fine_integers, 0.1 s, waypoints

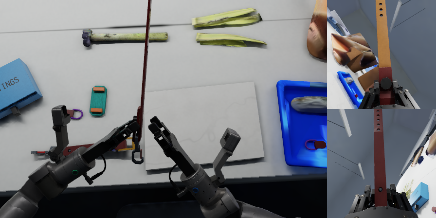R 421 14 244, 73 56 39, 51 -7 -86, 38. L 425 58 242, 42 -85 32, -51 7 86, 26. Camera 279 3 850, 28 -2 -96, -6 -100 0
42065,1354,24362,-12028,3372,-11323,3833,42519,5839,24209,12845,197,7757,2583

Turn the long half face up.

43417,2565,25149,-12097,3333,-11342,3916,42492,5864,24345,12769,205,7756,1424
